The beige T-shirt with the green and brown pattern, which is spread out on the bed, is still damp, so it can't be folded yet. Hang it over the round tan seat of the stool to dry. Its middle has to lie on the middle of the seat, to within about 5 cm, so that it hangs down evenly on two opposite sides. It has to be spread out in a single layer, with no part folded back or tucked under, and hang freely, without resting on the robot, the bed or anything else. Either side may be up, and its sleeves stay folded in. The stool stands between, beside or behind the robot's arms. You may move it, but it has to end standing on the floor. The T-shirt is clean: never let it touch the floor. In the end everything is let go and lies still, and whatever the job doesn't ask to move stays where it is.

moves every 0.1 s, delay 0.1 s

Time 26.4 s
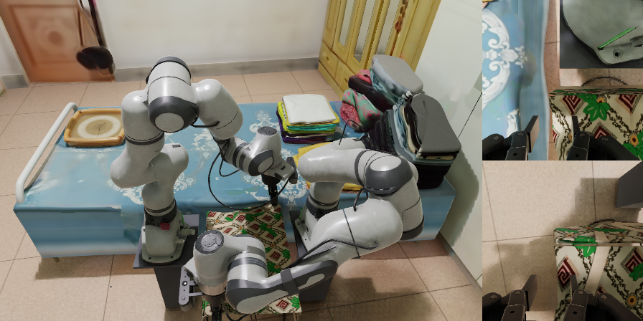C541 R484751363500600500495500600042e596648385 L536750478514599500503499400042e455604437

R502477496 L498478503
R500488498 L499483503
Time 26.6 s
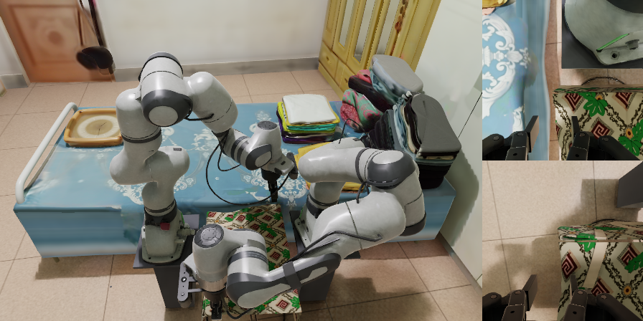C541 R485745362500600500495500600042e597646387 L535745479514599499503499400042e450602438

R501473494 L500472505
R501465493 L499464509
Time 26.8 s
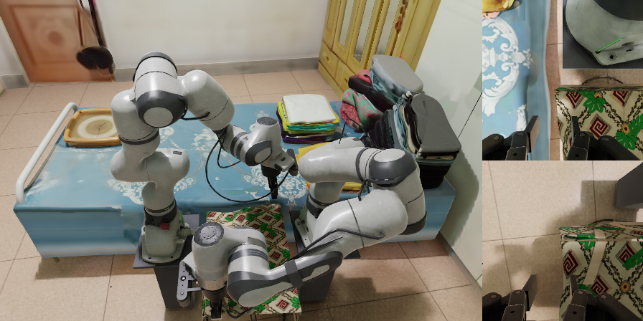C541 R485742361500600500495500600042e598645387 L535742479514599499503499400042e448602436

R501460492 L500459509
R502466493 L499466506
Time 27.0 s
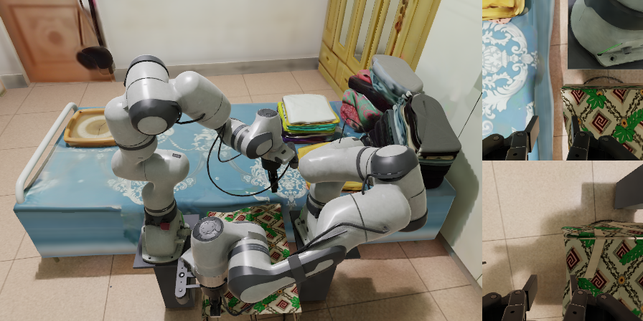C541 R485734359499600500495500600042e598643389 L535734481513599500504499400042e444603430

R501485498 L499484504
R501497499 L501494501
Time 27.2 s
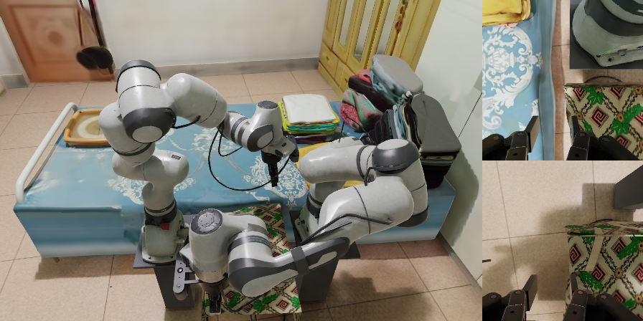C541 R485728358500600500495500600042e598640390 L535727483513599500504499400042e441604425

R500502501
hold
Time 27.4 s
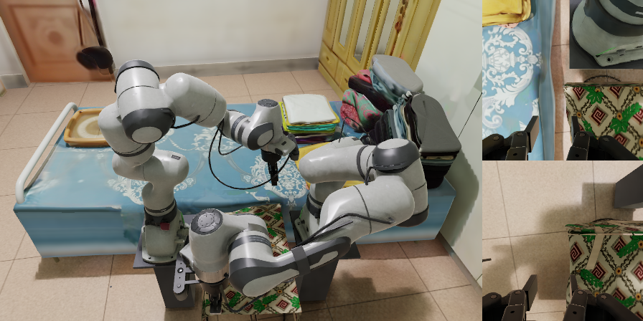C541 R485728358500600500495500600042e598640390 L535727482513599499503499400042e441604425

hold
hold
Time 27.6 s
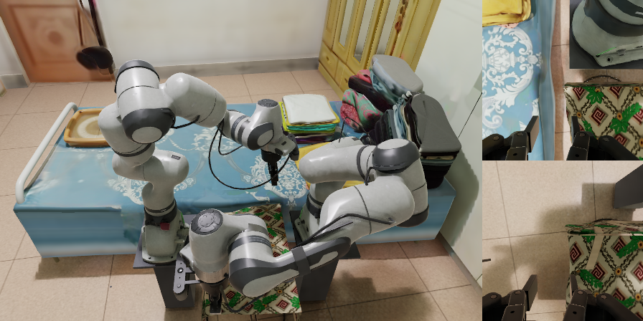C541 R485728358500600500495500600042e598640390 L535727482513599499503499400042e441604425

hold
hold
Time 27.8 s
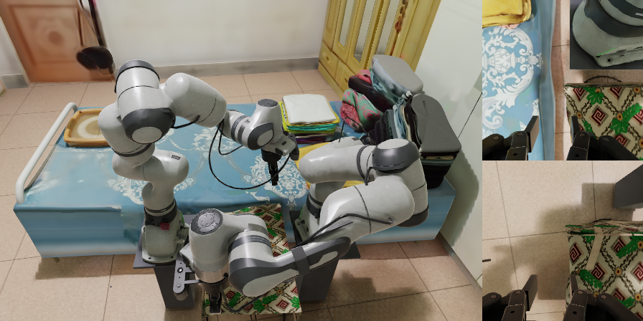C541 R485728358500600500495500600042e598640390 L535727482513599500503499400042e441604425

hold
hold
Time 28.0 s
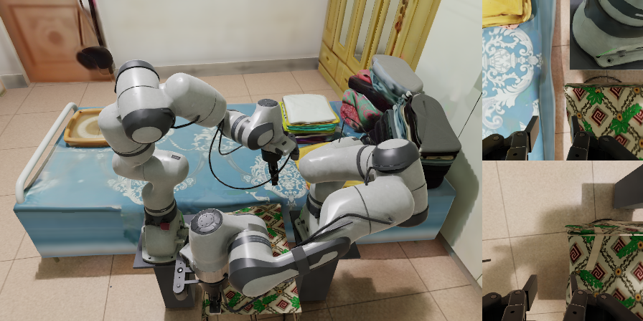C541 R485728358500600500495500600042e598640390 L535727482513599500504499400042e441604425

hold
hold
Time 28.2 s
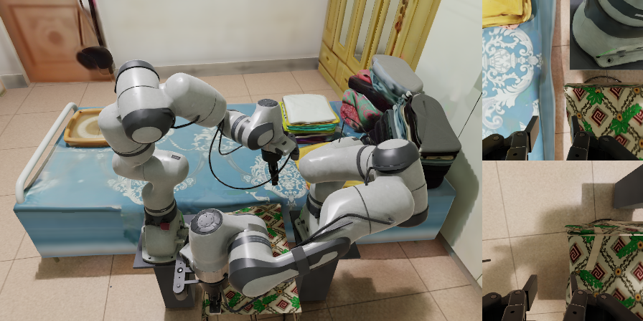C541 R485728358500600500495500600042e598640390 L535727482513599500504499400042e441604425

hold
hold
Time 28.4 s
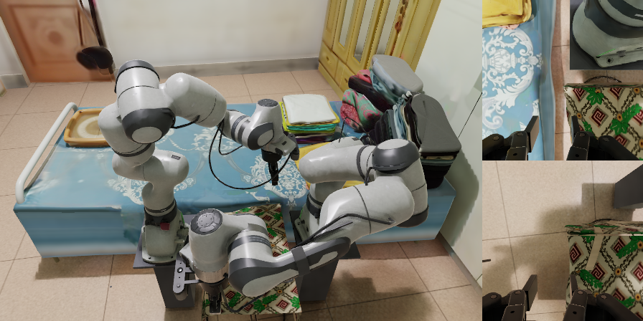C541 R485728358500600500495500600042e598640390 L535727482513599500504499400042e441604425

hold
hold
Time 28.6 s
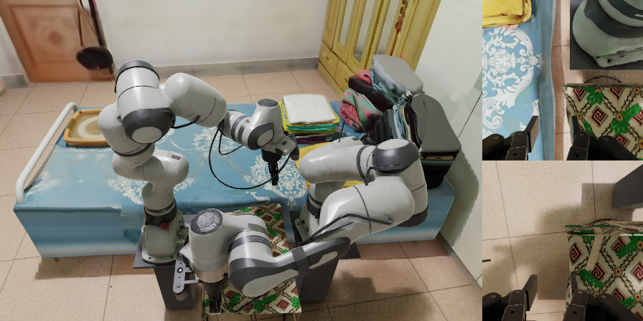C541 R485728358500600500495500600042e598641390 L535727482513599500504499400042e441604425

done
